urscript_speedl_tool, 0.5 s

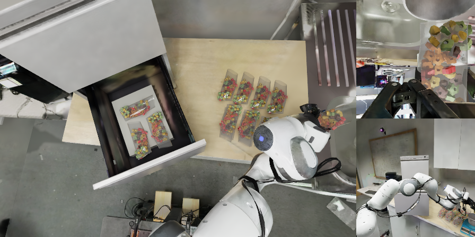R 447 737 167, 81 52 26, -25 -8 96, 61. Camera 952, -11 96 25, 99 11 0

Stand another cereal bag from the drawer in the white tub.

speedl(in_tool([0.084, -0.003, 0.046, 0.00, 0.00, -0.01]), a=5)
rq_move(76)
